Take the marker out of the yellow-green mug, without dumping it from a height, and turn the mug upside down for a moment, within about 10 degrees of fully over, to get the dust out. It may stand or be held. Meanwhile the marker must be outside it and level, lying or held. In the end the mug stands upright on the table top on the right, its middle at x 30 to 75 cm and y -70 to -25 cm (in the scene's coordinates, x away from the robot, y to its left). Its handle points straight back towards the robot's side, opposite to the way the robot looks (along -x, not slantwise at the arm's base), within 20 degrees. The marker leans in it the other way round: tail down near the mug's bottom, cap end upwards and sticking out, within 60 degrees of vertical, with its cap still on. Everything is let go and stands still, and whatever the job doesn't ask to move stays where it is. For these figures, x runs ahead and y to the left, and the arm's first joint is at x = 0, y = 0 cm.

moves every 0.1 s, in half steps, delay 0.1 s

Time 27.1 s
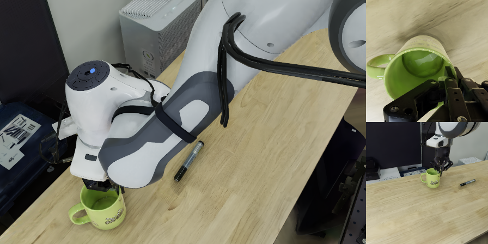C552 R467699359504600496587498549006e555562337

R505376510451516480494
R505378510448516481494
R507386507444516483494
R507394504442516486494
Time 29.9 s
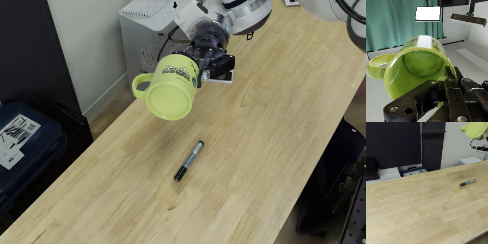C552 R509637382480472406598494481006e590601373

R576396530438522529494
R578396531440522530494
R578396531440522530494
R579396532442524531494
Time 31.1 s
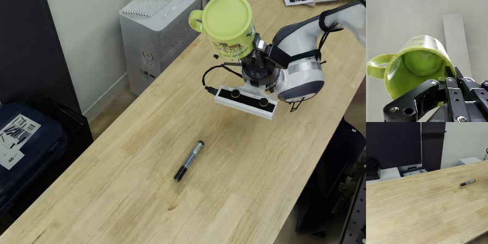C552 R533619392474412460590494456006e619601375

R587410535453532543494
R587414535456534543494
R581422533463530538494
R573432531474526533494
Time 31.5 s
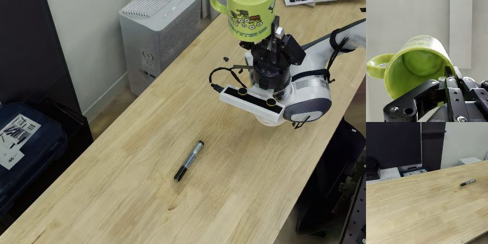C552 R541612396484403483586495448006e626600374

R564440527483522527494
R557444525488520523494
R552448522491518521494
R551448521492518519494
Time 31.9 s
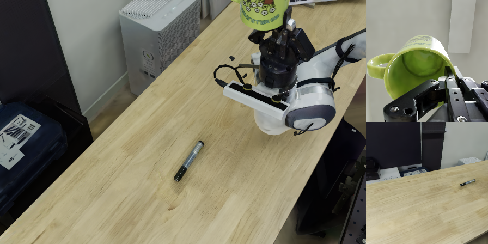C552 R546609398490401493583495445006e630600373

R551450521492516519494
R551450521492516519494
R546452518494516517494
R540454516497514515494
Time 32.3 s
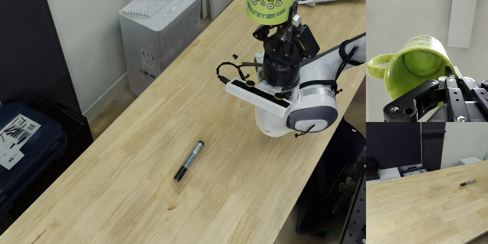C552 R548607399492400498582495443006e631600373

R536458514499512513494
R535458513501512513494
R535458513501512513494
R535458513501512513494
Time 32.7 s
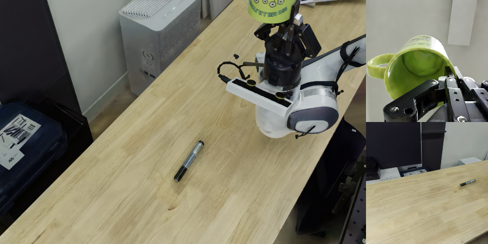C552 R549607400494400499581495442006e632599372

R527464510501510510494
R517474504501508506494
R506484499
R499494497
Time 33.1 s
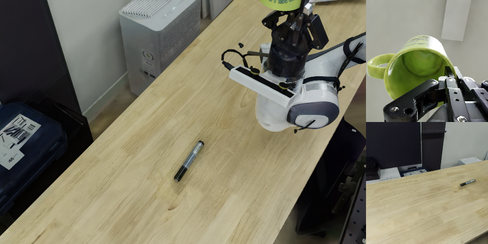C552 R553602402499400499579500439006e633598372

R497498498
R497502498
R497504501
R497504501
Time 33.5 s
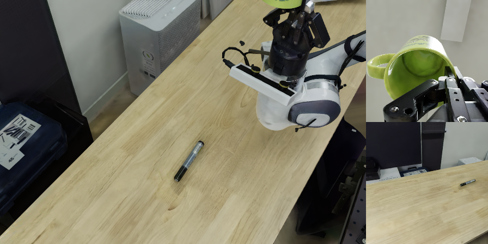C552 R553601401499400499578500438006e633597372

R497504501
R497504501
R500522507488494492494
R503540514475488486494
R504548519464482479494
R504550519455478473494
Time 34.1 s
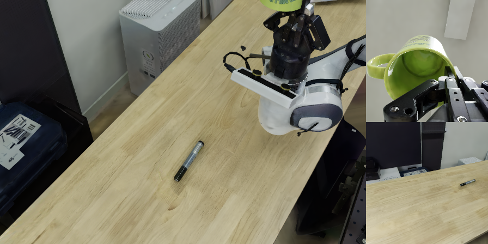C552 R554604402497400505579495439006e634597371

R506542520452474471494
R510534518450472470494
R508528517451472468494
R505526515452470467494
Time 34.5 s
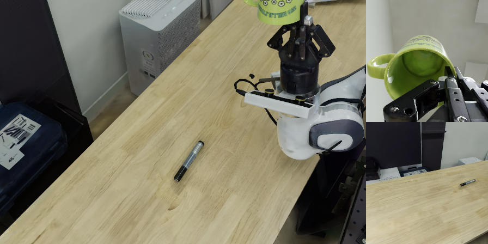C552 R555612406484405526582472449006e640592368

R500526514454470465494
R499526513455470466494
R496526514455468466494
R494526513455468466494
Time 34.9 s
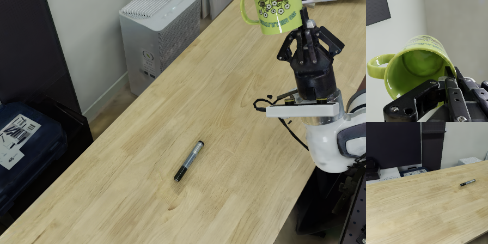C552 R556618410466417544579449466006e646580362

R492526512456468464494
R492526512456468464494
R497528515455470463494
R499528516455470463494
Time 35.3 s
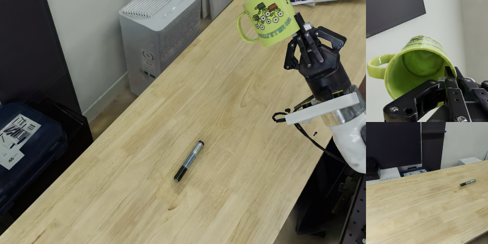C552 R555624413447435555570430486006e645565355

R493526515457470463494
R487526513457470463494
R481528514458470461494
R480530516458472461494
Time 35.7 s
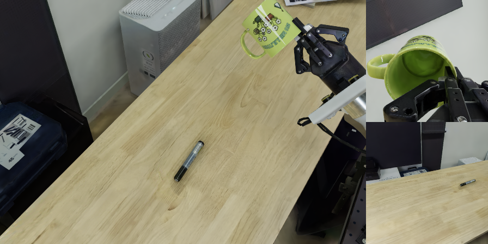C552 R556630417430459558554416507006e638549344

R480532516458474461494
R477534516458476461494
R474536519460476459494
R470538524461476458494
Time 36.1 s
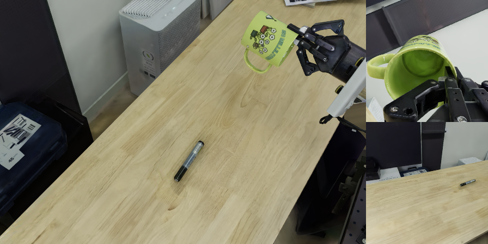C552 R555636420418486555533409526006e628538335

R469538525463474457494
R469540525463474457494
R471544526466474457494
R471548526467476455494
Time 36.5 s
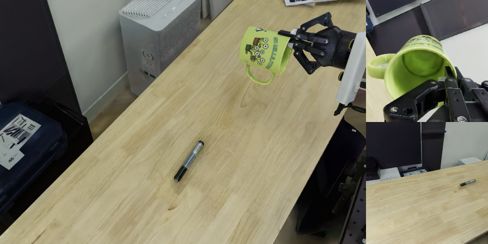C552 R552643422413513547508409541006e619532330

R473554528468478453494
R474556529468480453494
R473558530471482453494
R475560531474484452494
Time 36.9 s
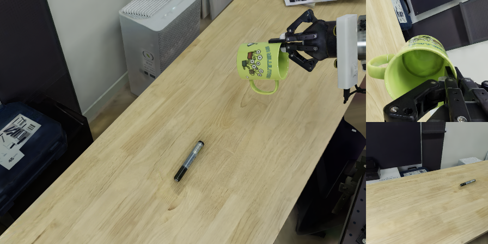C552 R548650423415540533480416551006e614532329

R474564533477484451494
R473570535477486451494
R473576538478486453494
R477580540481488452494
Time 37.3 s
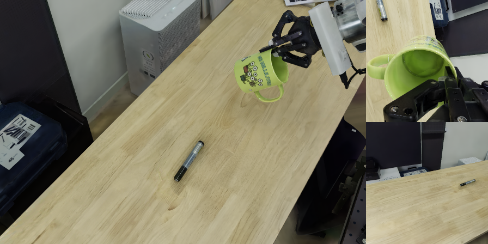C552 R545657423426564519453430554006e610533331

R476584541484488451494
R476586541487490451494
R474588540489490450494
R475590539492490450494
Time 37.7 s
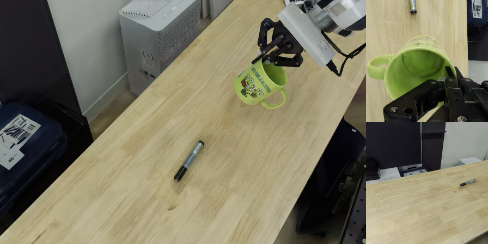C552 R542667424444583507431449552006e605536337

R474592536496490447494
R474594536496490447494
R475598534499488447494
R475600531500488448494
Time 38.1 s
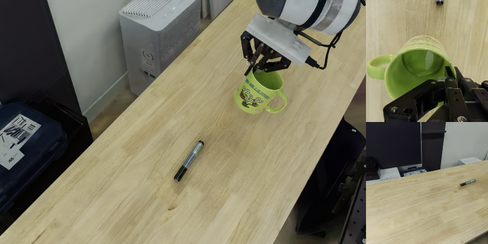C552 R539676425468595501416471546006e596540342

R480602527500488452494
R486598525500490460494
R491590525500494467494
R498580525501496472494
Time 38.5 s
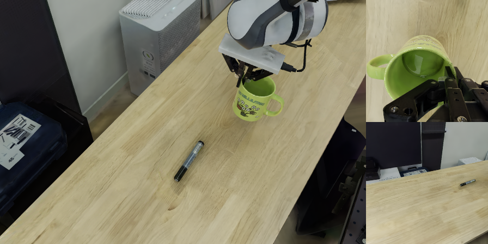C552 R536688425491600500408491539006e584547345

R501564524500498478494
R502558523501498484494
R501554520500500488494
R502552518501500491494
